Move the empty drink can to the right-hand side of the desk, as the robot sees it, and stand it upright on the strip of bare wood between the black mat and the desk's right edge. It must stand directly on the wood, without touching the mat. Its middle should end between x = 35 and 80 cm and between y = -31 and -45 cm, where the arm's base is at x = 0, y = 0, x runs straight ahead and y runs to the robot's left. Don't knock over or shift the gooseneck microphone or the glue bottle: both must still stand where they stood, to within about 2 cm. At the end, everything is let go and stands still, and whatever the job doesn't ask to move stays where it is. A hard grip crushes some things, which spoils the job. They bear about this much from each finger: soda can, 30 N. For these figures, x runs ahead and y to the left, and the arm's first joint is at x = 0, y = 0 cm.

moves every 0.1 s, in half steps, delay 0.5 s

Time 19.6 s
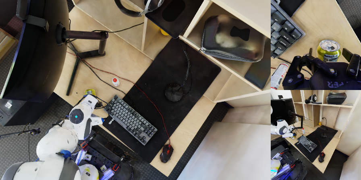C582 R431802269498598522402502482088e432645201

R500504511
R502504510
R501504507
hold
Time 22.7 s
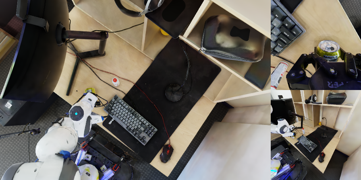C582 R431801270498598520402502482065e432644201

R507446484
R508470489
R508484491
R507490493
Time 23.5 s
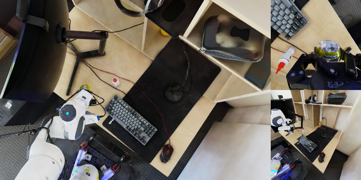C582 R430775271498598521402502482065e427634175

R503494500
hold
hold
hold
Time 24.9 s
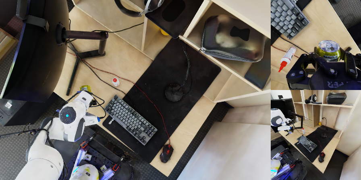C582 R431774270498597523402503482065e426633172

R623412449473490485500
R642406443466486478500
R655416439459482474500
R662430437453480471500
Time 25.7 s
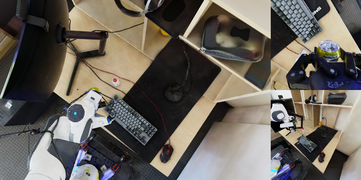C582 R449763264504599512403507476065e425632162

R680492447437476461500
R680494450437476461500
R682494451437478461500
R685492451437478461500
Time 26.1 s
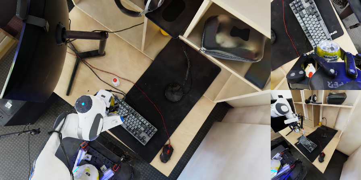C582 R472756253520597490409515462065e425632162

R686490453439478460500
R686488453440478458500
R686486453442480460500
R688484454444480460500
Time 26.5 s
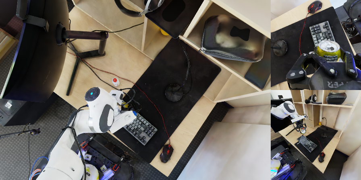C582 R496755243541585468418518445065e432633171

R688484454449482461500
R688484454452482464500
R686488456457484467500
R686490458461484468500
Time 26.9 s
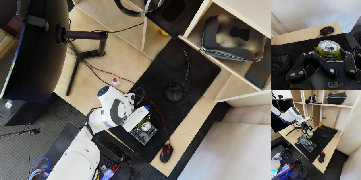C582 R520756234560564452430513430065e441637182

R682506460471490475500
R678520461481494479500
R657546471490496485500
R640568483496496490500
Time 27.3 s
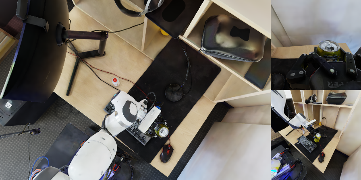C582 R545756225574541446439505421065e451643190

R606586495498496490500
R581596506500496489500
R557590514501496487500
R543578519503494489500
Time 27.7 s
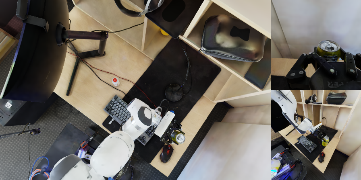C582 R568759216579527445443498418065e462650195

R538554521504494487500
R537534519504494487500
R536512518504494487500
R530508515504496490500
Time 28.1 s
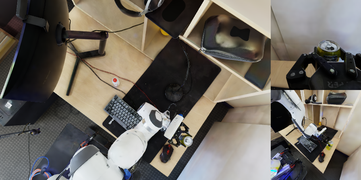C582 R579772211578526444442496418065e471660200

R527508512504496490500
R526508511504496490500
R524508512504496490500
R524508512504496490500
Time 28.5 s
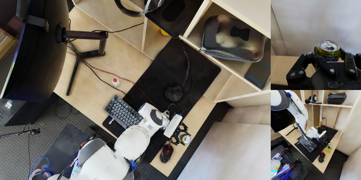C582 R580781212579525444443496418065e475667204

R521508510503496491500
R514506508501496496500
R509506506
R506506506
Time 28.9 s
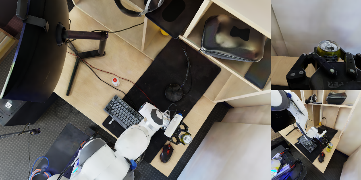C582 R581781212579525444443497418065e476668205

R504506504
R501506504
R501506504
R501506504
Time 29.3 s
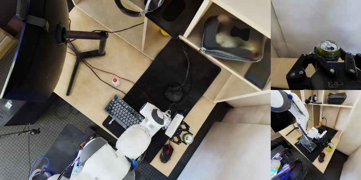C582 R584781213580523445443499418065e476669205

R501506504
R501506504
R501506504
R501506504
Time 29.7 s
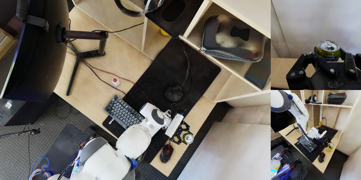C582 R584781213580523445444499417065e476669205

R501506504
R500506503
R500506503501498499524
R500506503501498499524
R501506501501498499522
R504492501500500497512
R507482504
R506478503
R503482500
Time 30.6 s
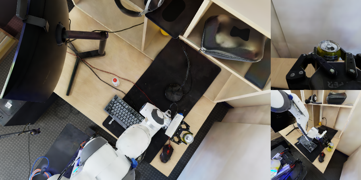C582 R584782213581523446444499417071e477669205

R497486497
R496490496
R496492496
R494494494
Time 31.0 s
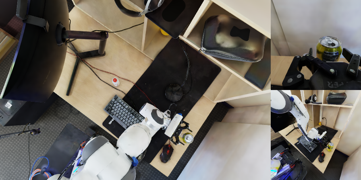C582 R584784214581523446444500417088e477671206

R494496494
R483490500
R473484505
R453470516
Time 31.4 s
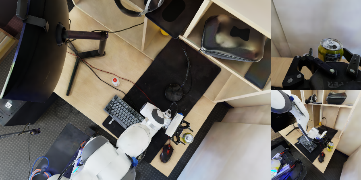C582 R585783214581523446445501417088e477671206

R439460525
R418446538
R403438545
R400436545
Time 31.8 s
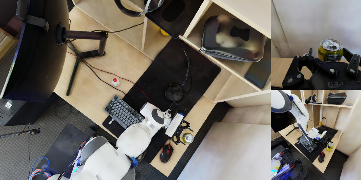C582 R585783214581523446445501417088e477670206

R401436543
R421450529
R438462518497504503500
R462478502497506503500
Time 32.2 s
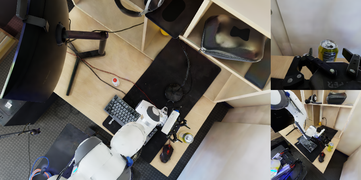C582 R578777220582522447446501416088e472665206

R479490493499506504500
R487498490499506504500
R490500490500506503500
R490502490500506503500
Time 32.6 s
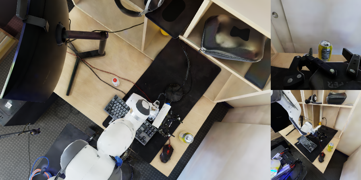C582 R566769228582522448446501416088e465659206

R491502492500506503500
R493500493
R494500497
hold
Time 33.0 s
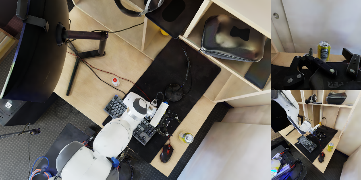C582 R563766229582522448446501416088e462657205

hold
hold
hold
hold
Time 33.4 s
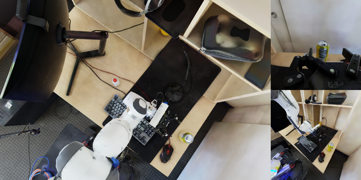C582 R562766228581522446445500417088e462657205

hold
hold
hold
hold
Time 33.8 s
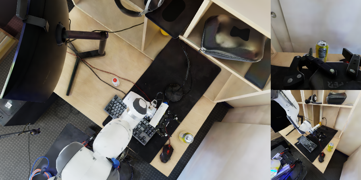C582 R561766228581523446444500417088e462657205

hold
hold
hold
hold
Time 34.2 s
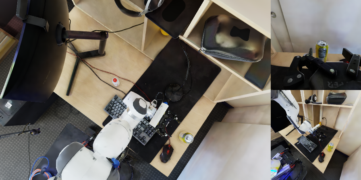C582 R561766228581523446444500417088e462657205

hold
hold
hold
hold
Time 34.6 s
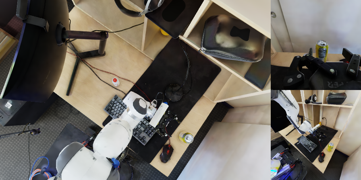C582 R561766228581523446444500417088e462657205

done
